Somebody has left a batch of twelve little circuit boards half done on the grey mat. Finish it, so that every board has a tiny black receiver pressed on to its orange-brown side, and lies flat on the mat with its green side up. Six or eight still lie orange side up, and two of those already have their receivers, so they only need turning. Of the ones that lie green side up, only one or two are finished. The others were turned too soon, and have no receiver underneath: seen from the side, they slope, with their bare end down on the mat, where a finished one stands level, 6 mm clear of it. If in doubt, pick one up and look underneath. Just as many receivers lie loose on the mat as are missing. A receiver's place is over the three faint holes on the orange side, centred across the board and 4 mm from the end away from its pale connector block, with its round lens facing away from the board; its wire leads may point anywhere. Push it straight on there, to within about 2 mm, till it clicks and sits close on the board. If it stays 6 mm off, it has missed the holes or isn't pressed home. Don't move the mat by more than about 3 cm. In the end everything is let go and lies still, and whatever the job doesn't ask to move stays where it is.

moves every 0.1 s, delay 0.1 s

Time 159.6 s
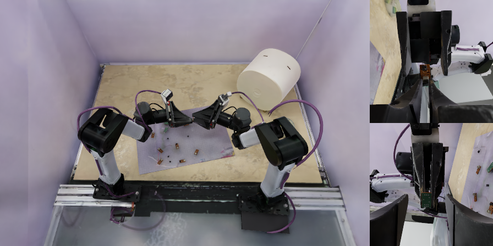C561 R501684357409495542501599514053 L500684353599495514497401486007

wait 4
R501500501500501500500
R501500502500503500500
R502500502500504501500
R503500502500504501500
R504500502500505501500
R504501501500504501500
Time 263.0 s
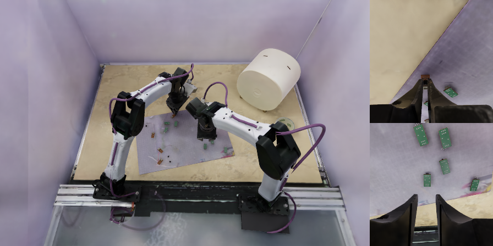C561 R515711343505596528600497492026 L481723386516598514571499430005

L497508497498500502496
L496509496498500502496
L496510496498500503496
L496508496498500502496
L496509495498500502496
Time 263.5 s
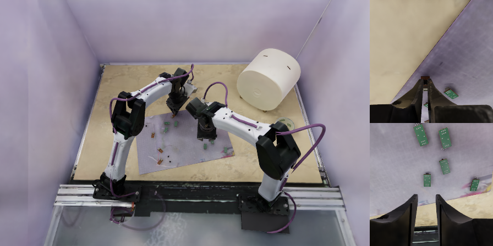C561 R515711343505596528600497492026 L480724386515598514571499430005

L495510495497500503496
L495512494497500503496
L494515493496500503496
L493517492495500504496
L493518492495500504496
L493519491495500504496
L493520490495500504496
L493521490495500504496
L493521490494500504496
L493521490494500504496
L494519491495500504496
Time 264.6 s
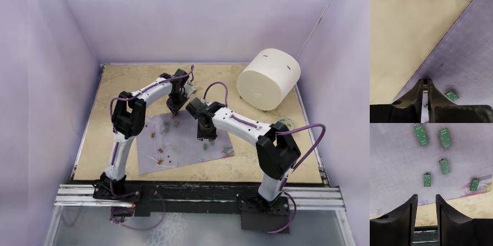C561 R515711343505596528600497492026 L480725385514598513571499430005

L494516491495500503496
L494517491495500503496
L493517491495500503496
L494517490495501503496
L494517490495501503496
L494517490495501504496
L495513492496500503514
L495510493497500502506
L497498497500500500500
L500487501502500499500
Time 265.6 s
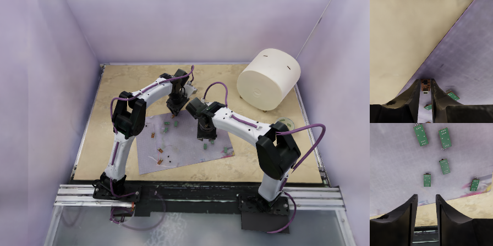C561 R515711343505596528600497492026 L480725385514598513571499430012

L501482503504500498500
L502478504505500497500
L501478504505500497500
L502479504505500497500
L502479504505500497500
L502479504504500497500
L501480503504500497515
L500480501504500498515
L496484497504500498512
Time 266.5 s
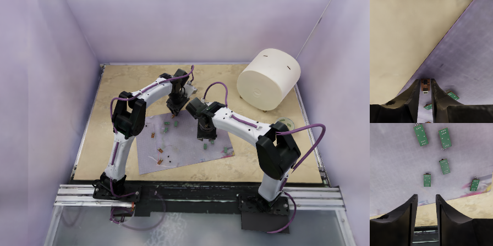C561 R515711343505596528600497492026 L480724386515598514571499430024

L492489492
L491492491
L492493494502500499500
L494493498
L493493498
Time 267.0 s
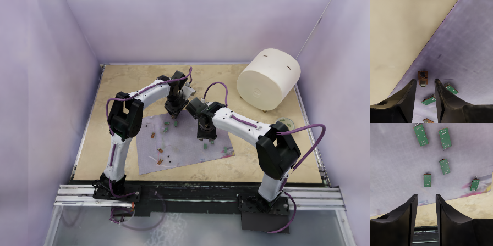C561 R515711343505596528600497492026 L478725382515598514571499430025

L494492498
L495492500
L495493501502500499500
L495495501
L495496501
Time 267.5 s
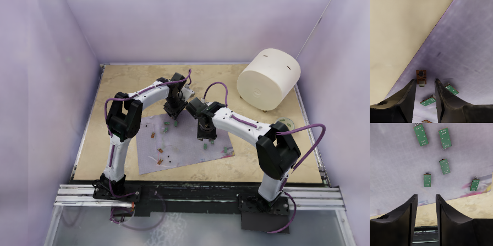C561 R515711343505596528600497492026 L478726381515598514571499430025

L495496501
L495496500
L495496500
L495496500
L495496500
L495496501
L495497500
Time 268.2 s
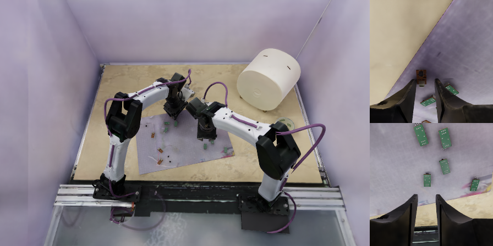C561 R515711343505596528600497492026 L478726381516598515571499430025

L495497500
L496497500
L498497501
L500497501
L501497500
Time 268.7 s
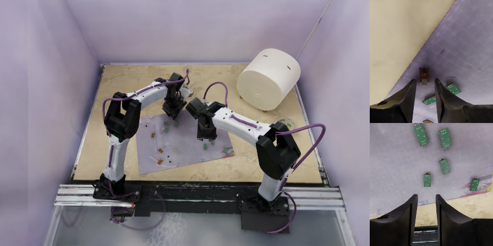C561 R515711343505596528600497492026 L476726381516598515572499431025

L501497500
L501497500
L501498500
hold
hold
hold
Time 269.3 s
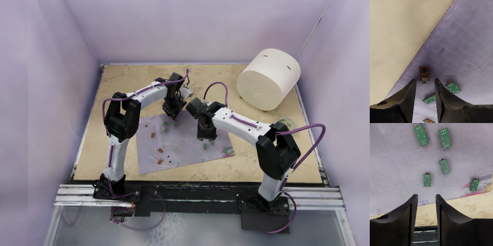C561 R515711343505596528600497492026 L476725381515598515572499430025

hold
L501499501
L501499501
L501499502
L501499502
L501499502
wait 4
R500500500500500500529 L500500500500500500474
R500500500500500500529 L500501499500500500474
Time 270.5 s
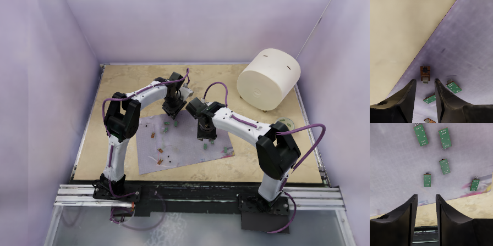C561 R515711343505596528600497492034 L476725381516598515572499430016

R500500500500500501520 L500501499500500500484
L500501499500500500494
L499501500500500500494
L499501500500500500494
hold
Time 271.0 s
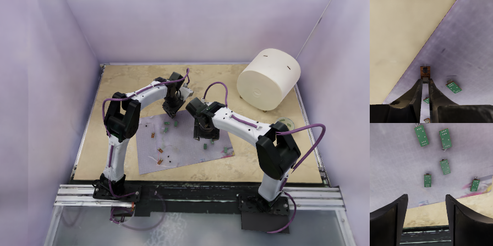C561 R515711343504596529600498492054 L476725382516598515572499430007

hold
R500500499
R500499499499500502500 L500500499
R500498500500500504500
R499495501501499508500 L500496499
R500492502502499511500 L500493499
R501487504503499515500 L501486498499499498494
R499481507504499519500 L501480497498499496493
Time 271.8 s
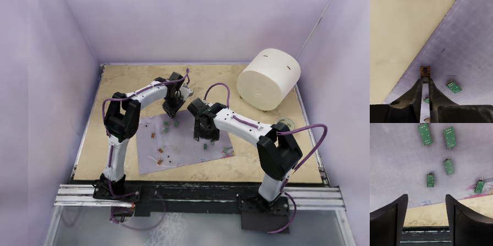C561 R515711343498596528600505491054 L476724381516598515572499430007

R497479508505498523500 L504473495497498493494
R495480509506497524500 L508469494496497488494
R494480508506496526500 L510468491494495483494
R491480509507495526500 L510469488492494479494
R490478510507495527500 L512472485489492476494
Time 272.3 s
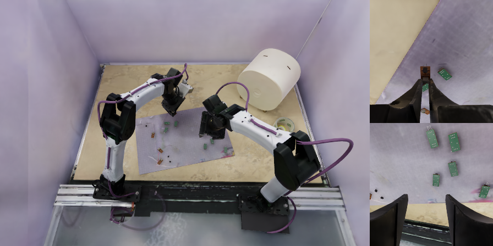C561 R516706345474591533595530491054 L478715380526595514572490431007

R489477510507495527500 L514476480487492473493
R489476510508495528500 L516482476485492472494
R489476510508495528500 L518484476485492470494
R489475509509495528500 L521482479486492469494
R488473510509495529500 L522479482487492468494
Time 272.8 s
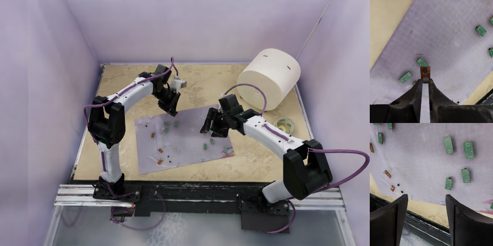C561 R516703348450578537582556493054 L480708373551586506571462441007

R488472510509495529500 L523476484488492467494
R488470510509495530500 L524475484488492467494
R488469510509496530500 L523474484488493466494
R489468509510496530500 L523473485488493466494
R489467509510496530500 L523472486488493466494
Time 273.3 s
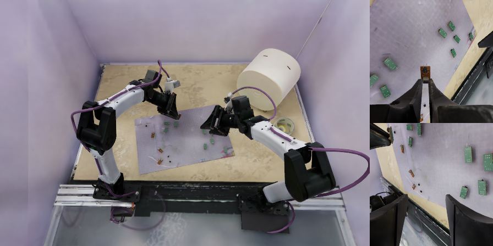C561 R514699351430559540563578496054 L485702365575566503560434455007

R490466509511495530500 L522471487488494466494
R490466509511495530500 L522469488489494465494
R491469509510495530500 L520468489490494465494
R492473508508495529500 L519467489490494466494
R494473507508495528500 L518464490491495466494
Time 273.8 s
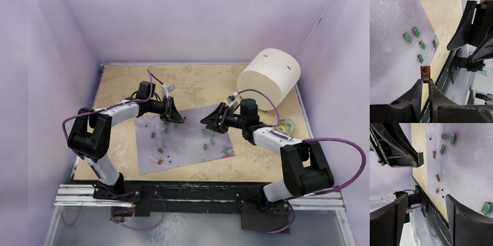C561 R512693354415531543535593503054 L491697358592538506538412473007

R494471506509496527500 L519463491493496467494
R495469505510496525500 L519463489494497468494
R495471503510496522500 L518466489496498472494
R495473502510497518500 L517474488495499475494
R494477500509497514500 L514484490495500481494
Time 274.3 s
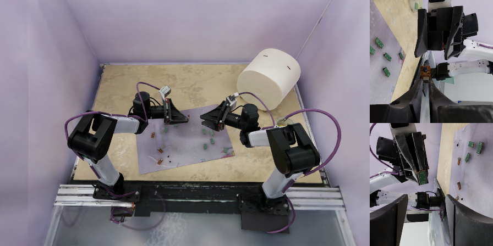C561 R510689358410506543510599507054 L497687355599508511510402482007

R493481498508498510500 L511489495496499486494
R491486497506498507500 L507492498497498491494
R490490497505499504500 L505498499497499494494
R488493498504499503500 L503504500496499497494
R489495501503500502500 L502508501496499499493
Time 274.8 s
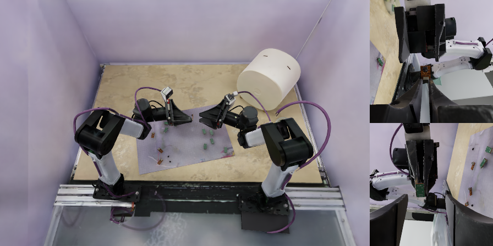C561 R507685357409497541502599512054 L499682353599496511498402482007

R490496503503501502500 L502511501496499500493
R490495505503501501500 L502512501496500500493
R492494506503501501500 L502512500496500500493
R492493506504501501500 L502512500496500500493
R492494507503502501500 L501507500
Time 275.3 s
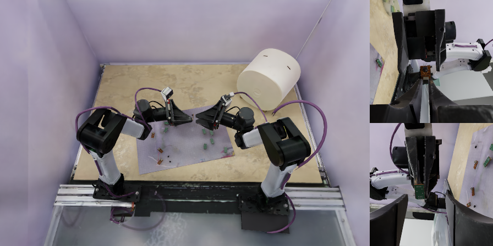C561 R504685356409497540502599512054 L500684353599496512498401486007

R492496507503502501500
R492496506503501501500
R495496507503501501500
R496496507503501501500
R497495506503501501500
